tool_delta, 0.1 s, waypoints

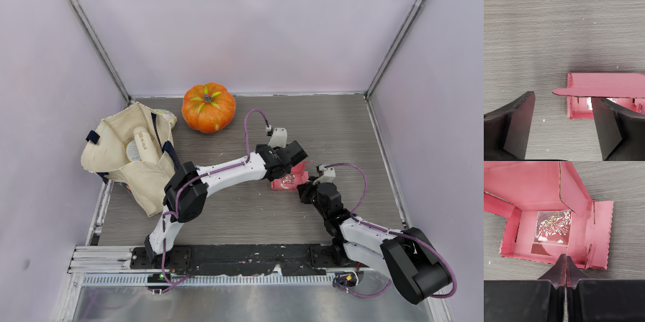R 205 922 418, -27 44 86, 93 34 12, 0. L 93 846 474, 1 71 70, 100 1 -2, 66. Camera 962, -2 87 50, 100 2 0

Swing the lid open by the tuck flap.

R500500500501499500500 L506497512500487501499
